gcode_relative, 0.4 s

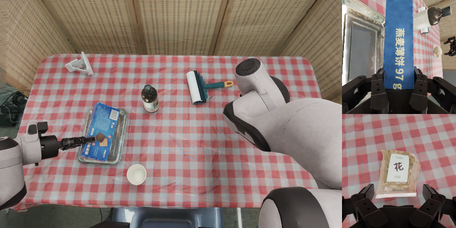R 543 -384 96, -10 -49 -87, -98 18 1, 84. L 396 286 127, 34 -76 -56, -3 -60 80, 42. Camera 235 -27 863, 36 2 -93, 5 -100 0

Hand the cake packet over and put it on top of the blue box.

T1 G91 G1 X-0.3 Y-0.1 Z-0.3 A0.0 B0.0 C0.0 S84.6
T2 G91 G1 X0.7 Y-4.3 Z-8.1 A-0.7 B0.3 C1.5 S2.3
